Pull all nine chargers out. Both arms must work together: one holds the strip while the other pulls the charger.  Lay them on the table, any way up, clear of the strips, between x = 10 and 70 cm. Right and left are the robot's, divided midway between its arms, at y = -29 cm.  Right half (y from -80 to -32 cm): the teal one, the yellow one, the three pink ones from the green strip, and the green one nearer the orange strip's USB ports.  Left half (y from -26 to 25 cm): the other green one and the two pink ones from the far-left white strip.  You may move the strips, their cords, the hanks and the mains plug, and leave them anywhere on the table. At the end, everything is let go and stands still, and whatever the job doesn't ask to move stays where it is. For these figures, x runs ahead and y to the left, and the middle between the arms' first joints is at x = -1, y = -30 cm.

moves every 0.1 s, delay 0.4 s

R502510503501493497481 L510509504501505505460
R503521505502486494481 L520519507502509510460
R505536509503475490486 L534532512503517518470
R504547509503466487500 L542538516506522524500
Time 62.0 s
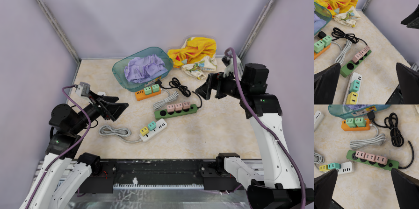C560 R544639353443543570582533546087 L460636336570499571561450439087

R503550508505460486500 L545539517510525527500
R502549506507456486500 L547531517514528527500
R501542505511454486500 L547524516518530525500
R502535507513453487500 L546521516518531524500
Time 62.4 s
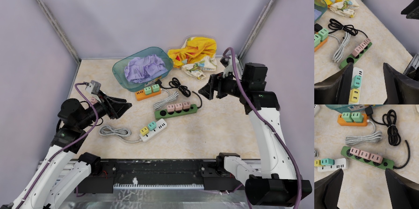C560 R547646356439547564579529554068 L467645338576510564560452436047

R502534507513452488500 L546526516516531525500
R503536506512453488500 L546532515514532526500
R504539504510454489500 L545536514512532527500
R506541502509454488500 L542537513511531526500
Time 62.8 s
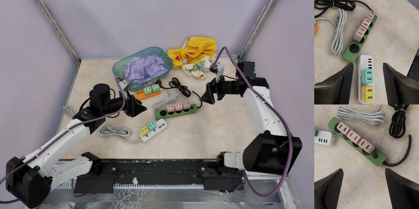C560 R550664359429557541562522575068 L479660344584532545554466423046

R501547501508457491500 L534533511509526523500
R495553500507458495500 L526528509508522520500
R487545495504469502500 L511516504506514513500
R483533494503479508500 L502505502505509508500
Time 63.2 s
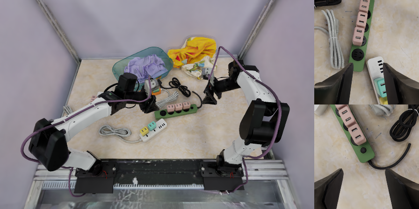C560 R553680364426566512523508597068 L497673351582553520532487406046

R486513495503488508500 L497498499504505504500
R488501495502493507500 L498494500503503501500
R489497494500496506500 L500492502503502500500
R489497493498498506500 L501491503503502499500
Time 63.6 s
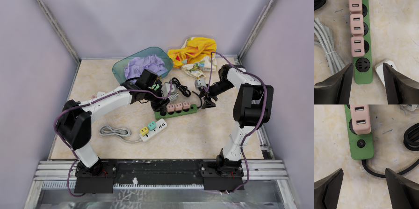C560 R553697365429570490490504599068 L506683353574567507514495401046

R490497493498498505500 L502491502503502499500
R490497493497499505500 L502493501
R491498493497499504500 L500496500
R493498493496499503500 L500498499
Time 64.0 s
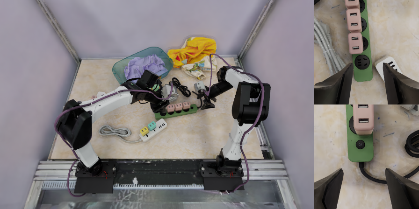C560 R552700366429569488483500599068 L506684353572569506512496401046

R496499494497500502500 L500498499
R499500496 L500497499
R501500498 L500498500
L500498500
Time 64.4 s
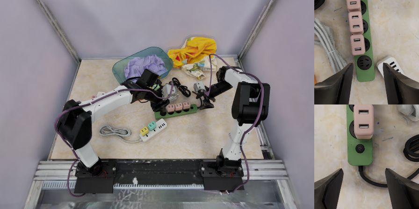C560 R550699366427567487482498598068 L506682353573568506510499401046

L500498499
L500498499
L500498500
hold
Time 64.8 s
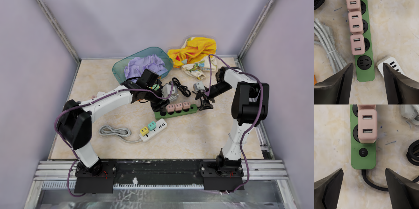C560 R549699364425565486481500598068 L506682353573568506510499401046

hold
hold
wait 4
R497513499499499502495
R493526498499499505495
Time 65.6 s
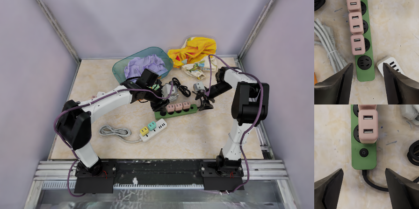C560 R549699364425565485481501598068 L506682353573568507510499400046

R482537496498499508500
R473542497499499511500
R461528499502499510500
R451514500504498509500
R453506500503499506500
R459506499502499502500
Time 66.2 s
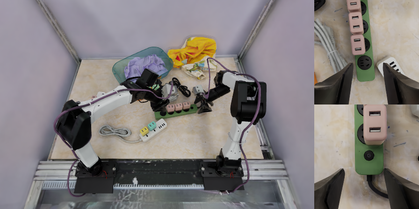C560 R548706361423562482481505598064 L506682353573568507510499400046

R476505501501501500493
R489505503501502498493
R497505503500502497495
R500505502500501496500
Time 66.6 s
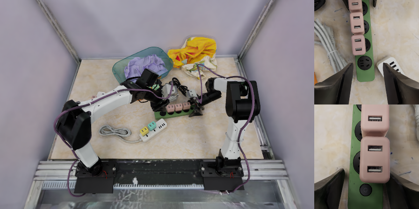C560 R535711359417553481478501598064 L506682353573568507510499400046

R500505501501500496500
R500505501501500496500
R501505501501499496460
R501505501501499496460
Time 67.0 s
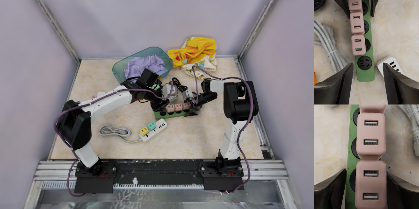C560 R530711359416551482479500598057 L506682353573568507510499400046

R502505500500499497460
R502504500500499497460
R502504500500499497460
R503496498500502497490
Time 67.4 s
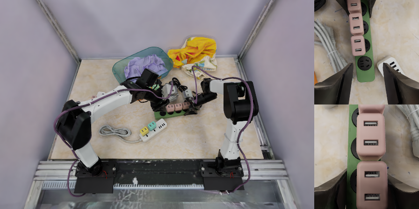C560 R530711360416551483480500598046 L506682353573568507510499400046

R505487497500504497490
R516482487500510497490 L508509504499507496500
R527476477500516498490 L516517509499513492500
R530484477500520500490 L524523509499518490500
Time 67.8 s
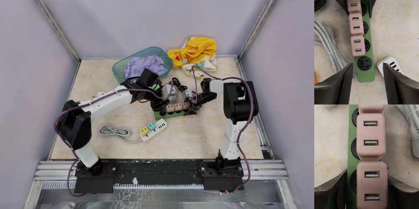C560 R530711360416551483480500598047 L506682353573568507510499400046

R527492486502523502490 L528527511499519489500
R514499501504519504490 L522516508501514491500
R505502510505516504490 L516502506502510492500
R501498514504510504490 L509494506503506494500
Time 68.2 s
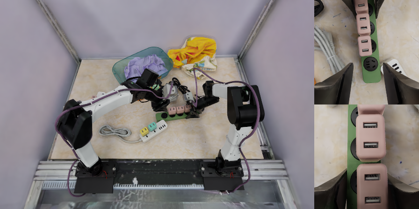C560 R532710355418555486485502599046 L507682353575566504506499400046

R501497512503507503490 L507495506502504496500
R502497511502504503490 L504498506502503497500
R502497510503503502490 L503499506
R502498509503502502490 L502501505
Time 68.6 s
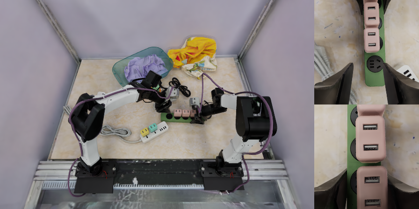C560 R539711348418557503506503600046 L513690354579561492493496400046

R502498508504501502490 L501503504
R501498507503501502490 L500505502
R501497506503500502490 L500504500
R501497505
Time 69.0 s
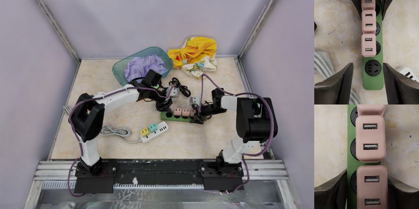C560 R539710349417556506510504599046 L514688355581558491490499401046

R500497503
R499497502
R498497501
R498497500
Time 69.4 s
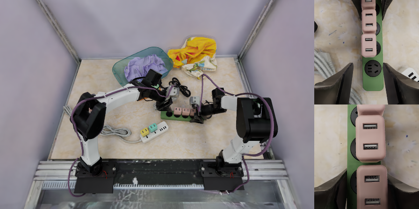C560 R539711350417556507510502599046 L515689356581558491489499401046

R498497500
R497497500
R497497500
R497497500
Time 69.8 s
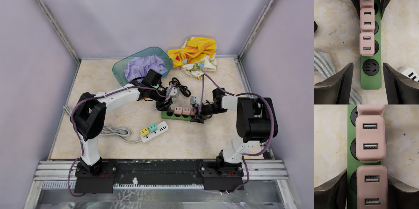C560 R540711351417556509511501599046 L515689356581558491489499401046

R498497501
R498497501
R498497502
R498497501
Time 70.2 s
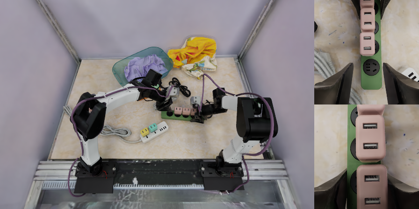C560 R540711351417555508511501599046 L515689356581558491489499401046

R499497501
R500499501 L507509499
R500500500500500500490 L515519498
L523531498
L528542497
L527539496499499502492
L524531498500498502492
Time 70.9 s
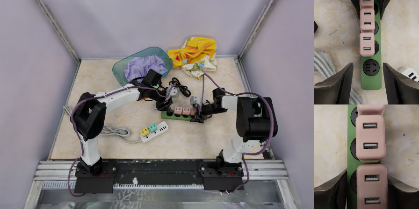C560 R540711351417555508511501599046 L515689356581558491489499401046

R502507498498500497490 L515519502501497501491
R504513497497501493490 L510511505502497500500
R504513497497501493490 L505506506502497500462
R505513496497501493490 L504505504502497501464
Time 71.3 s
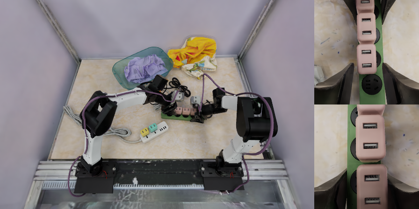C560 R540711351417555508511501599046 L522699355581558488487497401041

R505513496497501493490 L502506500500498502474
R505513496497501493490 L502506500500498501474
R505513496497501493490 L502506501500498501474
R505513496497501493490 L503493501500498499490
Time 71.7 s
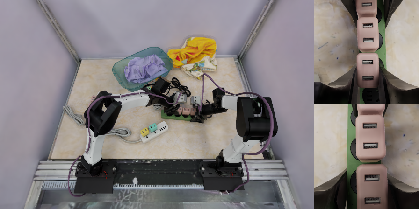C560 R540711351417555508511501599046 L525702355581557489488498401026

R505513496497501493490 L503481502500499496490
R505513496497501493490 L504468503500499493490
R505513496497501493490 L505455503500500491490
R505513496497501493490 L507443501500500488490
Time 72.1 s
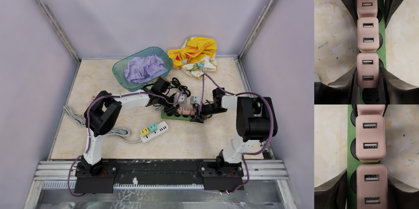C560 R540711351417555508511502599046 L525702355581557490489498401026

R505513496497501493490 L509430501501501486490
R507513496497501493490 L511418501502502485490
R508512495497501493490 L513407500503503483490
R509513495497501493490 L514408500505504483490
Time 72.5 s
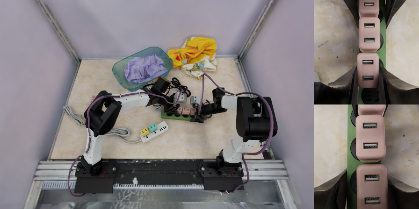C560 R539711351417555508511502599046 L524702355581558490491496401026

R511514495497501492490 L515412500507505482490
R507505496499501497490 L505424498508505489490
R505498497500500501490 L495451494505505499490
R505499497 L489476491502504505490
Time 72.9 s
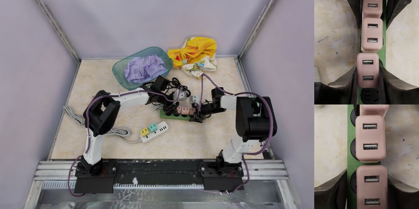C560 R538710351416554508510502599046 L524699356581558490494491401026

R505499497 L489489489500503506490
R504499498 L491493491501502504490
R504499498 L494491494502502502490
R504499498 L496488497503501500490
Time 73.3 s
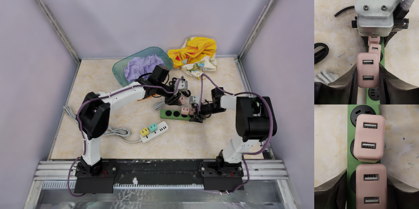C560 R538711351417555508510502599046 L526680358586551492492498400026

R504499498 L497487498504501499490
R504499498 L498487499504501499490
R503499498 L498487500503501498490
R502499498 L499491500
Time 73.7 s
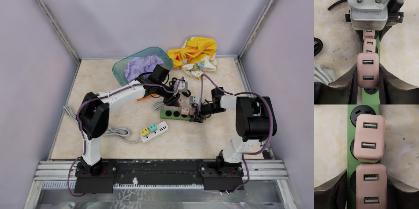C560 R538711351417555508510501600046 L524681356583554490491495401026

R501499498 L500496500
hold
hold
hold
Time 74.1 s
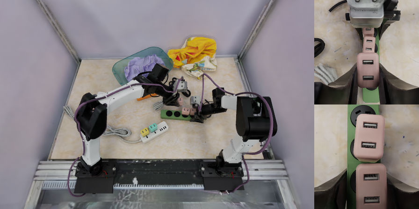C560 R539711351417555508510501600046 L523678356583554490490498401026

hold
hold
hold
hold
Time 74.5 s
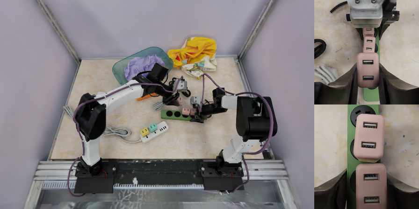C560 R539711351416554508510501600046 L523677356584554491490498401026

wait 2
L501502499
R500499499500500500514 L508505486500499506490
R500499500500500500512 L514508473500498511490
R509499499500500502512 L524517454501496520490
R518500502503500504500 L529527439501494527490
R526500502503500506500 L528539437501490533490
R528500502504499508500 L524553441501487537490
R524500501505497508500 L512569458501484541490
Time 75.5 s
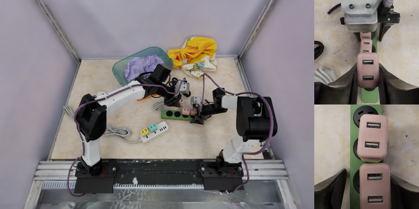C560 R539710350416554507510503599057 L526677352581557490488499401026

R522500500505496507500 L501578471502483543490
R513501500505496504500 L489573488502484540490
R506502501505496502500 L481564500504485535490
R500503501505496501460 L477548505503488526490
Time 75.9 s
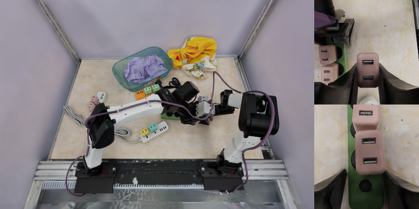C560 R548710350414550509513504599058 L542681327567574490486499401026

R499503503504497500460 L478536505503491518490
R499502504503498500460 L481527504503494512490
R499501505503499500460 L487523504503495508490
R499501505503499500460 L488524504502496507490
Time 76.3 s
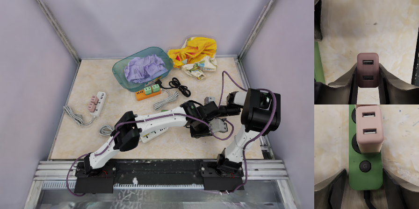C560 R553710349411546509512504599053 L546699320542591495495497400026

R499501505503499500460 L488525504502496507490
R499501505503499500490 L490519504502497506521
R499501505503499500490 L491514504502497506521
R499501505503499500490 L491498504502497506520
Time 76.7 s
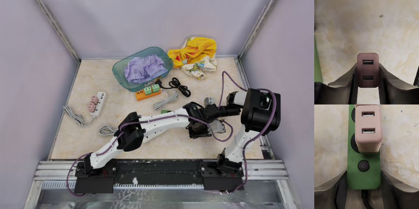C560 R553710349411546509511503599047 L543703320535593498499498400026

R499501505503499500490 L491482504502497506500
R499501505 L481470520502498499500
R499501505 L469469535501500493500
R499501504 L451480552499503486500
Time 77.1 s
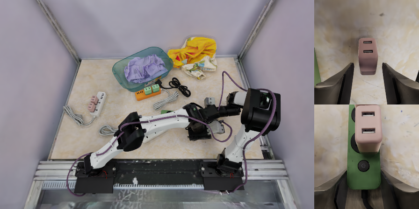C560 R553710349411546509511503599047 L543704320535594498499498400045

R499501504 L449473573499505475500
R500501504 L461471580501508465500
R500501504 L474474575503511460500
R500501503 L494487551503513463500
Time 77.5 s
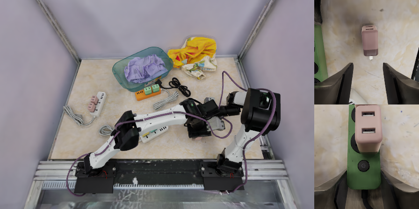C560 R553710349411546509511503599047 L541697322537593497499498400046

R500501503 L506498529502514468500
R501500502 L521508510502513475500
L529514499502511481500
L532526497501508488500
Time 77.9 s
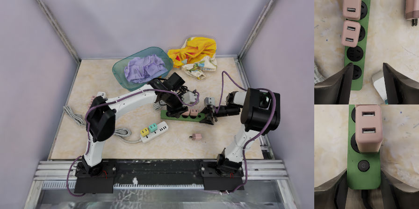C560 R552710349411545508511502599047 L522689349562578496500495400046

L531541497500505494500
L528550494498503499493
L524548495497501501493
R502506499499499497490 L515534497498499501490
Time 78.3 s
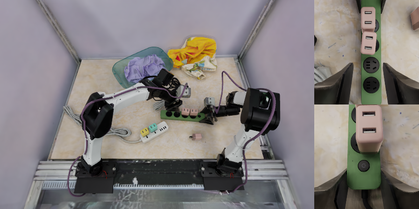C560 R552710349411545509510502599046 L526687355579561491490499401046

R503512497497498494490 L509522502499498500495
R503511497497498494490 L504514504500498500461
R504511497497498494490 L502513504499498501464
R504511497497498495490 L500514502499498502475
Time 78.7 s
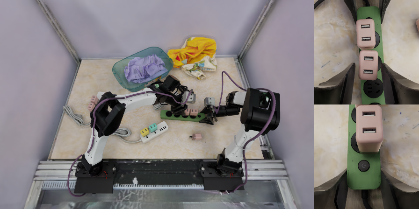C560 R552710349411545509510502599046 L534698353580559487485499401039

R504511497497498495490 L500514502499498502474
R504511497497498495490 L500515502499498502474
R504511496497499495490 L501499503498498499490
R504511496497499495490 L502484503498498497490
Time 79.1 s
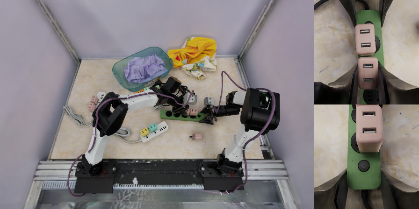C560 R552710349411545508510502599046 L536699353581557487484500401026

R504511496497499495490 L503467503498498494490
R504511496497499495490 L505452502498499492490
R504511496497499495490 L506437502498500490490
R504511496497499495490 L508423502499500488490
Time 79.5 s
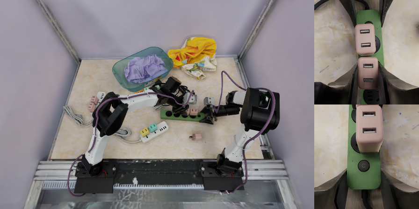C560 R552710350411545508510502600046 L536699353581557487485499401026

R506511496497499494490 L509425501500501487490
R508511495497499494490 L509430500502502486490
R507506496498500496490 L501435499503503490490
R506500498500502499490 L495436499504503494490
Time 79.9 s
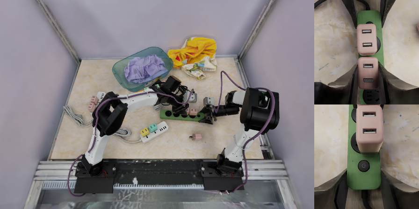C560 R551710350411544508509501600047 L535698354580558487488496401026

R506501498 L495436499504503494490
R507502498 L497439499505503492490
R508505497499501496490 L498443498504503491490
R509506496498501495490 L498444498504503490490
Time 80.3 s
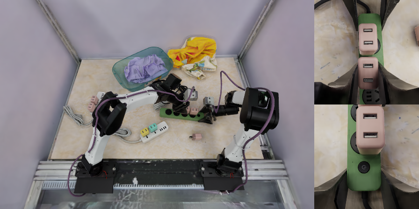C560 R550710350410543508509501600046 L535696354579559487489493401026

R509506496498501495490 L499444498504503490490
R509506496498501496490 L499444497504503490490
R509506496499501495490 L499445497504503490490
R510506496499500495490 L499447497503502491490
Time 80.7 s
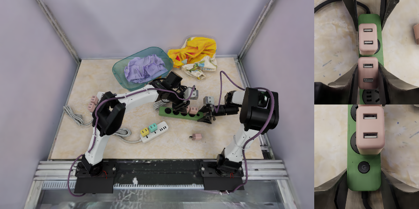C560 R550709350409541508509500600046 L535694354578561487489494401026

R511508497499500494490 L500450498503502491490
R513510497499500492490 L502453498503503490490
R507502498498502498490 L501466500504501493490
R501499497 L500504500
R499499496 L500538501497498507490
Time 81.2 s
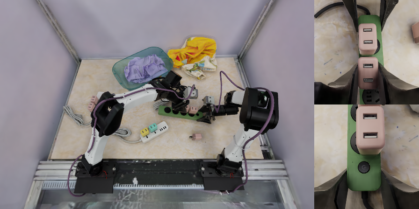C560 R549707350408538509509501600046 L534692354578561487488494401026

R499499497 L500549503495497510490
R499499497 L500546503495497509490
R499499497 L499534503497497507490
R500499497 L499517502500498504490
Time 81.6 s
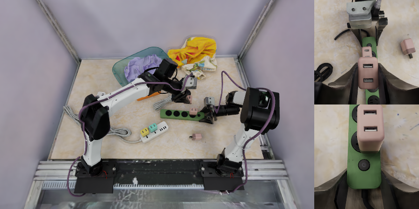C560 R552710350411544509510500600046 L535667353587548487484504401026

R500499497 L501499503
R499499497 L502492503
R499499497 L502492502
R499499498 L502492501
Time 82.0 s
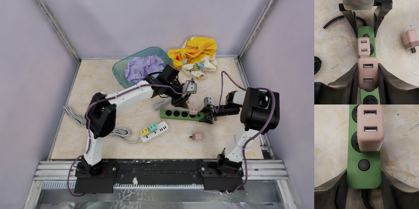C560 R552710350411544509510500600046 L534680353583554486485496401026

R499499498 L502492501
R499499498 L501492500
R499499498 L501493500
R499499498 L501493500
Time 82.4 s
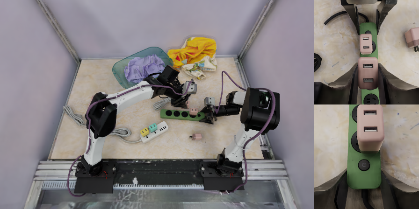C560 R552710350411545509510500599046 L534681354582555487487497401026

R499499498 L501493500
R499499498 L501493500
R499500499 L498495489503504503490
R500500500500500500490 L494497479505508508490
L487505462509515516490
L481512449512521523490
L474522443514524528490
L469531442515525532490
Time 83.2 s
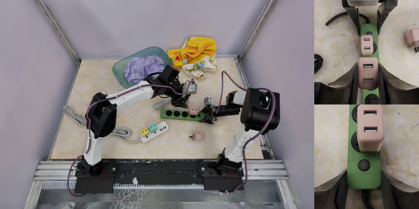C560 R552710350411545509510500599046 L534681354582556487486498401026

L466540449516525534490
L465544458517526534490
L469547473517525534490
L471555484516525535490
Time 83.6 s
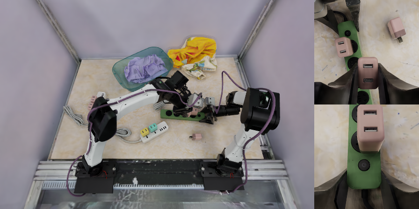C560 R552710350411545509510500599046 L534682339569570480467505406026

L473558494513521534490
L472555498510517531490
L472543500506511524490
L475532501503507517490
